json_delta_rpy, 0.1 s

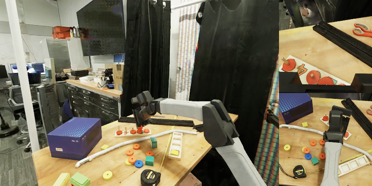R 595 -44 58, 77 -23 -59, -28 -96 1, 32. Camera 66 440 447, 71 -66 -25, -69 -73 -4

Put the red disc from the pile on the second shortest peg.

{"arm": {"position": {"x": -0.2, "y": 0.3, "z": -0.1}, "grip": 0.29}}
